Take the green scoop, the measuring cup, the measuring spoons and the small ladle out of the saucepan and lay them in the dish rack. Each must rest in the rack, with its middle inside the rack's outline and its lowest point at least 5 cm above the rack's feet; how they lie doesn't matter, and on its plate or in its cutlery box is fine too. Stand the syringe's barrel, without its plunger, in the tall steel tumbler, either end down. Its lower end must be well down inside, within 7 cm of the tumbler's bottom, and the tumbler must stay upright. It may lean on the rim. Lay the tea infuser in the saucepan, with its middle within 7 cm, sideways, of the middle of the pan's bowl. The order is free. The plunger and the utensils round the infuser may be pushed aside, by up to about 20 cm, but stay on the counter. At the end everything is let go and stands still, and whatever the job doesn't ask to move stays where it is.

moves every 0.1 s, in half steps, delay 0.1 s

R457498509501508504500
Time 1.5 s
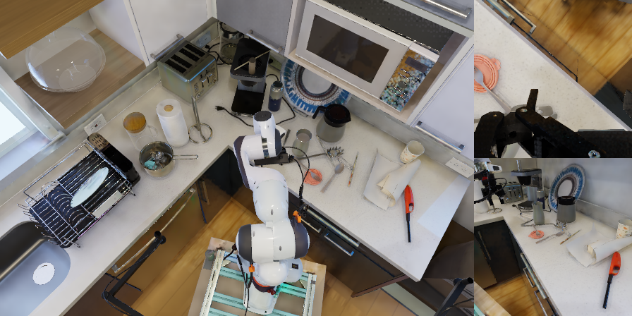C561 R540831425518598491402518500087e527742313

R411496519501518508500
R358492532501528515490
R326488543500534517490
R312486546498538518486
R309486547494540519495
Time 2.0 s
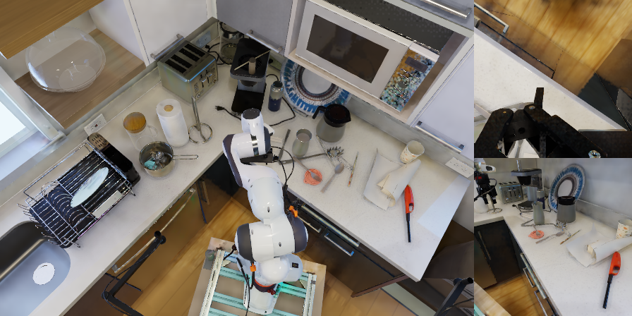C561 R520831428511599492402512513077e526742316

R309486547492540520491
R311488547490540520500
R310492545488542521492
R309496543487542522495
R309502541484540521493
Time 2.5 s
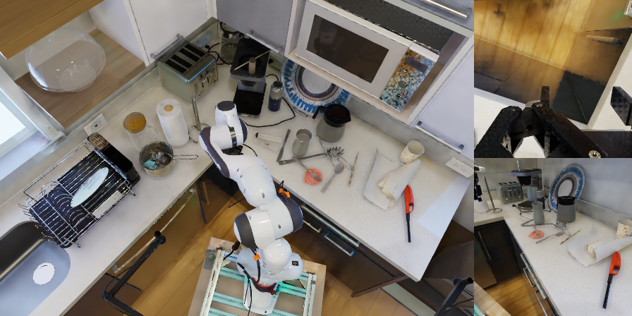C561 R484830436497600491407500536065e524744330

R307508542484540521500
R304516540484540521500
R302522541484540521500
R300528542486540520500
R300534540484540521500
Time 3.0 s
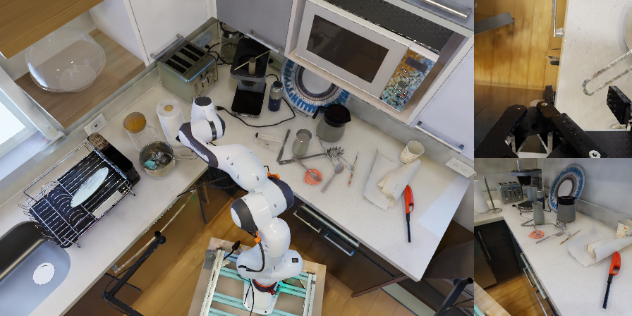C561 R445834441482598487419493559060e519752348

R301540537484540521500
R300542535482540521500
R312542533483536519500
R325538533483534519500
R354530531485528516500
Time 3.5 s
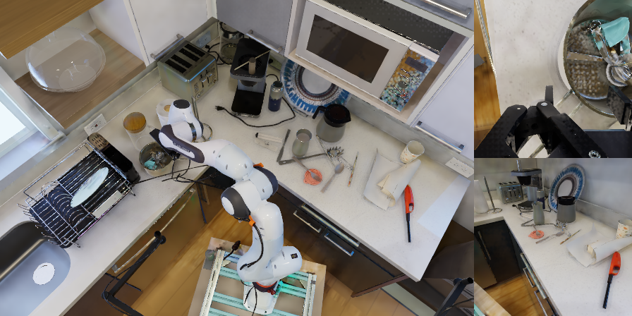C561 R411843444469594485435491575060e509764363

R381524530488524513500
R423512528490518508500
R456502524493512505500
R478496521497508503500
R490492514498506501500
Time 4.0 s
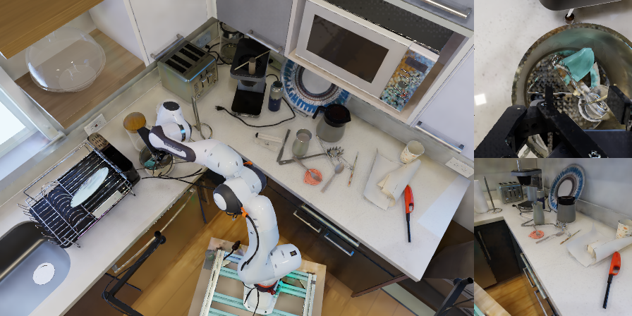C561 R396846446463591483442491581060e502773369

R495492510
R496494506
R497498503
hold
hold
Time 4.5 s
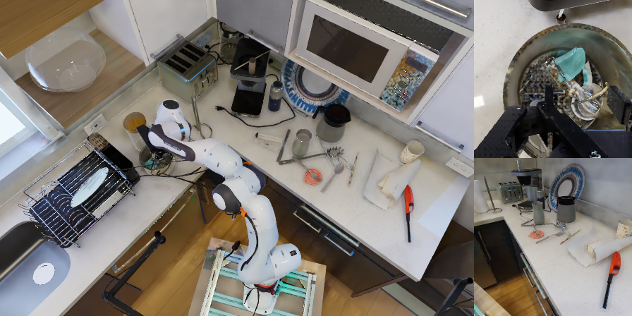C561 R396845448462591484444491582060e502774370

hold
hold
hold
hold
hold
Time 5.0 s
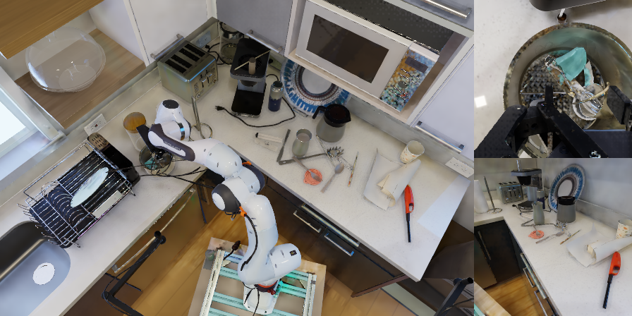C561 R396846448463591483444492582060e500776370

hold
R478526487492508496500
R455554476487516492500
R444578473487516492500
R441592477492514494500
R458582490497508497500
R473564503503506501500
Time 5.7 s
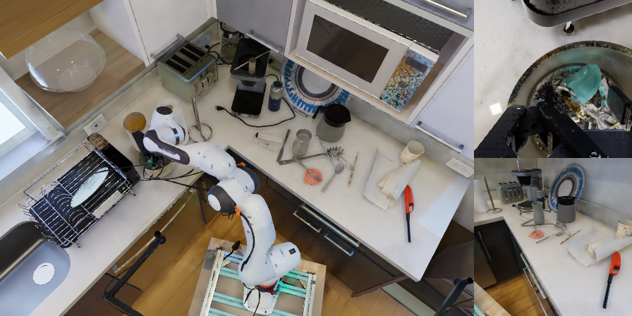C561 R388858441466591478450502586060e496780372

R486548514505504502500
R493540517505504502500
R495530515505502502500
R495528510
R494520508
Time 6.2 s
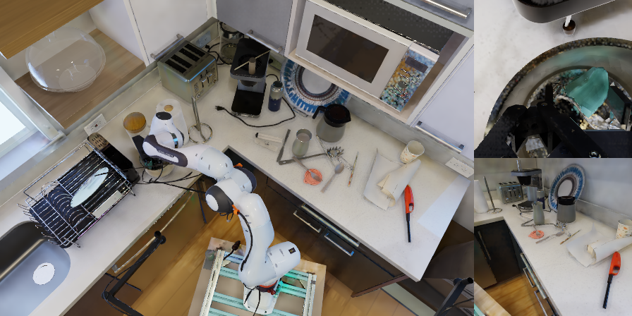C561 R387865441465591477451503587060e494784373

R494512508507500502500
R493506509507500502460
R493504509507500502460
R495504510507500502460
R495504510507500502460
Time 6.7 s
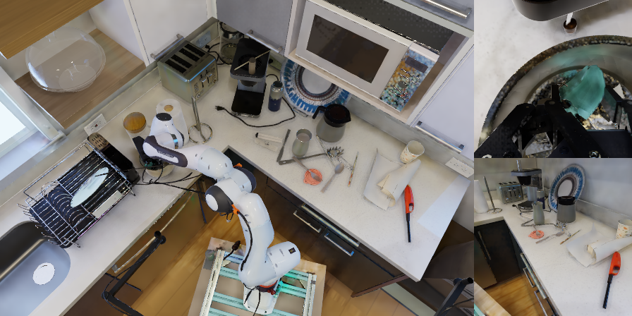C561 R387866441465591477451503587047e494784373

R497506510507500502460
R500506506504500501460
R503506503504500499460
R504506501
R506506498
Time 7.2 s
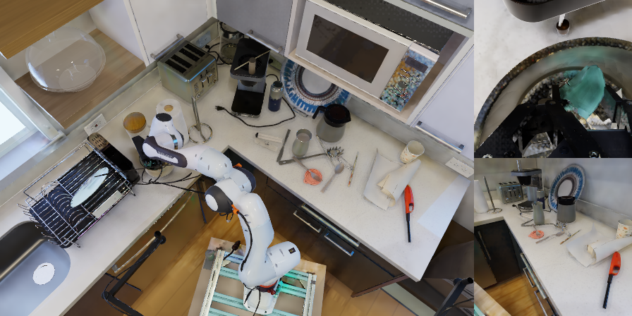C561 R386866443464591480452500588047e494784373

R506506498
R506506498
R506506498
R506506498
R506506498
R506506498
R506506498
R506506498
R506506498
R506506498
R513480502
R519456506
R526422508
R531392510
R530358500
R523336492496502499490
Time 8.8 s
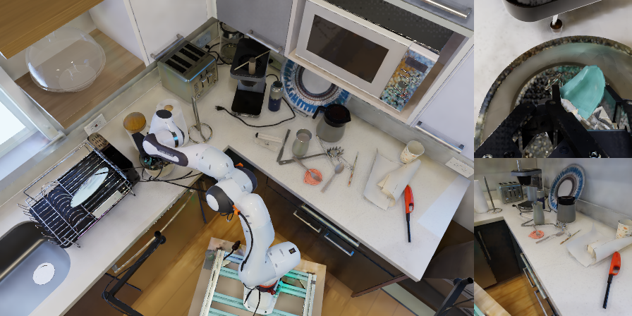C561 R387858445464592483452498588047e495782372

R495328468493508505490
R468330446493516509490
R440340422490522512490
R425348408488524515490
R405368400489528517490
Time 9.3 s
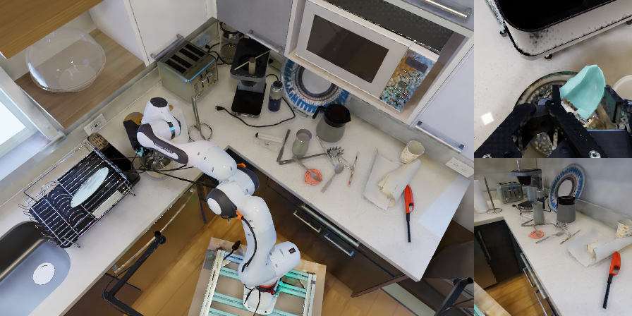C561 R381827439457590487460494591047e495773365

R390386401490530520490
R372422403489532523490
R362452405487532524490
R356484411487532522490
R351504417485530522490
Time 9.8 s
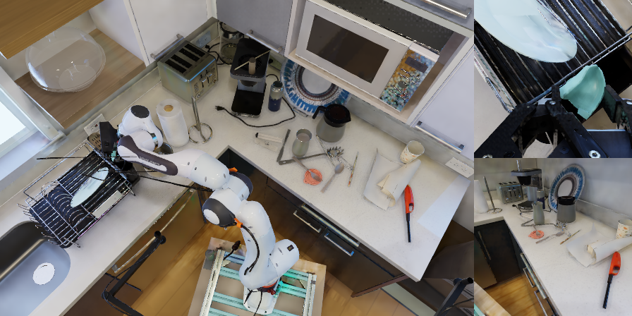C561 R355812422443582494478492597047e489770357

R351526428487528522490
R353540440488526519490
R373562459489522517490
R387576475491516512490
R410590492493512509490
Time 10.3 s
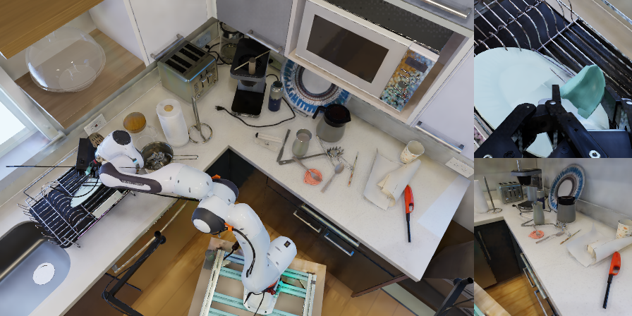C561 R332821408435576498491495599047e479777354

R427596503494508506490
R442586510496506506490
R451574511495506504490
R462552512497506503490
R468536511497504503490
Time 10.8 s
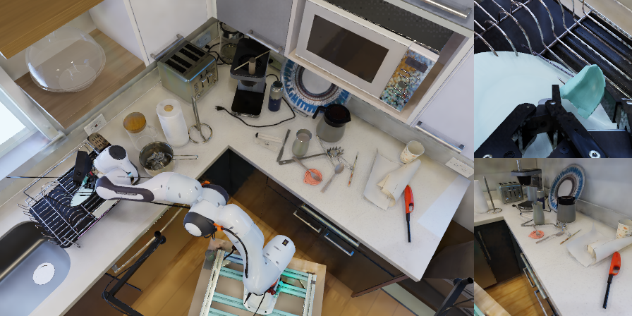C561 R321840406433575498494497600047e471789354

R478516510
R484504510
R490498508496504501515
R492496507496504501515
R494496506498504501515
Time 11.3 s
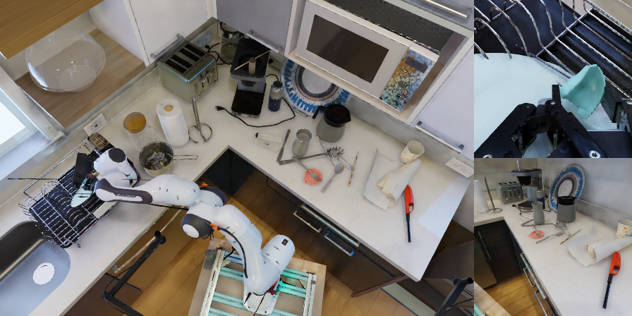C561 R319844407432574499495497600052e468795354

R496496506498502501510
R495498504
hold
hold
hold
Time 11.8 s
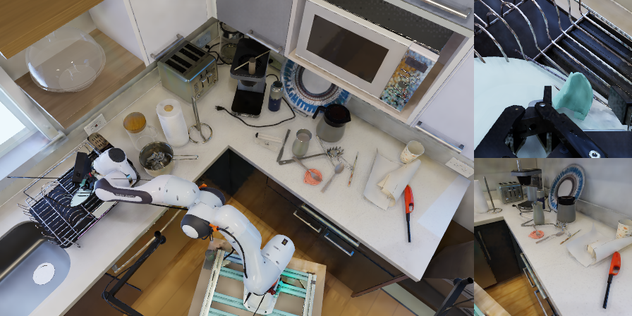C561 R318844407432573500496497600062e467796354

R504498499
R504498499
R503498497
hold
hold
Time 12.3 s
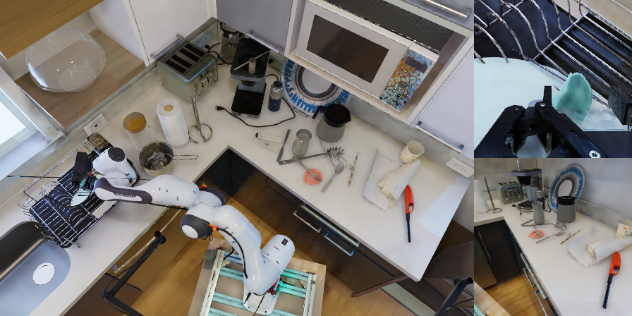C561 R318843407432573499496497600062e467796354

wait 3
R522468503
R542438504
R567406510501498497500
R593390511501496496500
R625398517508480487494
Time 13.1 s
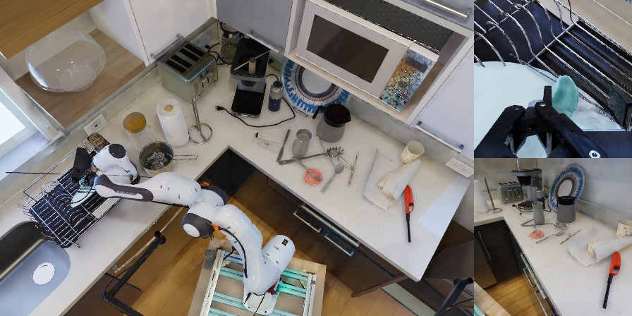C561 R322833411432573501497495600062e472789355

R649416523517468481494
R666440532525452476489
R675456537530442472494
R675470539532436471489
R672476542532432471494
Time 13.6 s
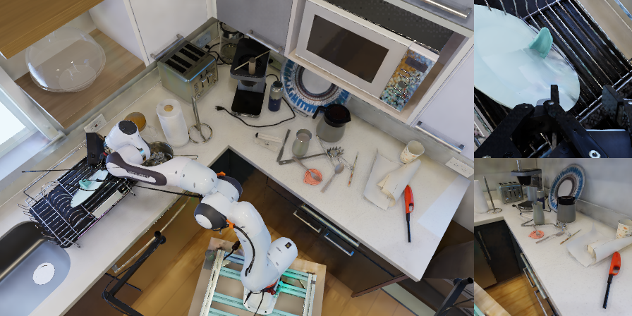C561 R350818422444583497471483594049e485774358

R666496549530428472492
R662512555530424472500
R648542564527424475500
R634562571524422479500
R617582573519424481500
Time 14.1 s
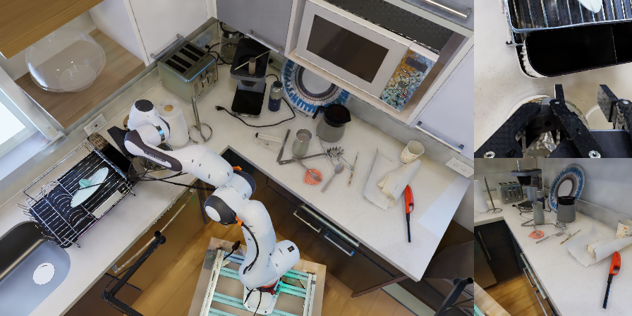C561 R378820435461592493435478572041e494770361

R603598574515424482500
R565614557512434487500
R532624542509444490500
R502608518505458496500
R484588504504468499500
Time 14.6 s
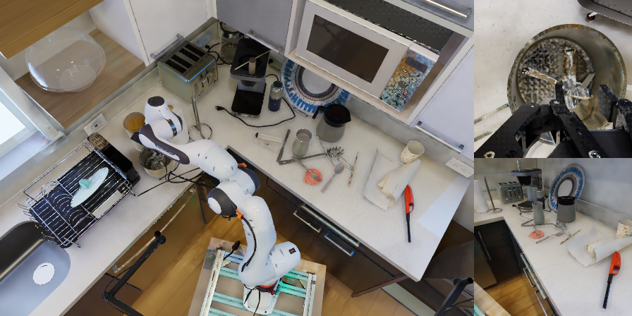C561 R397840446478597489410484541041e496775368

R477548502503478503500
R476520504506484504500
R477502508506488506500
R480496509506490506500
R482498509505492507500
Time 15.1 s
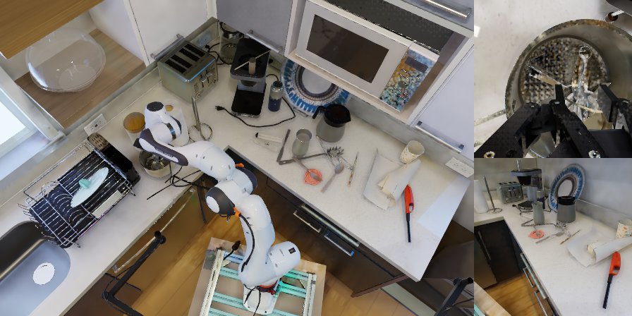C561 R397848446481597487407487534041e495779370

R484500508505492507500
R484502508505494507500
R487504505502496506500
R492504501
R496502499
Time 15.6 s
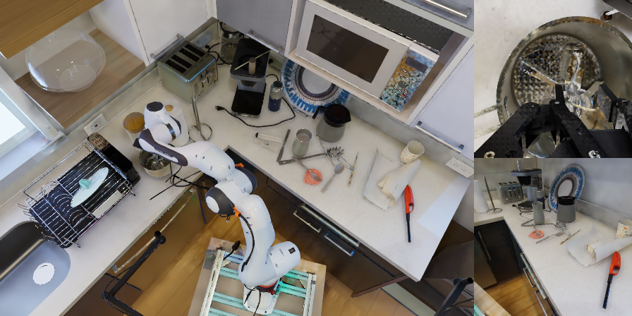C561 R395848447479597489406484531041e494779370

hold
R497496499
R499496498
hold
hold
